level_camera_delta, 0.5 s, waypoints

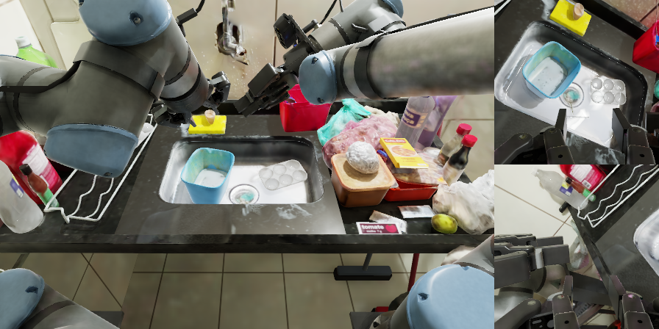R -12 320 511, -82 53 -22, 28 71 64, 36. L -90 319 489, 8 79 61, 88 -34 32, 45. Camera 613, -1 68 73, 100 2 0

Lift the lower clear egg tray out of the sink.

R500500500500500500501 L533475442507508474500
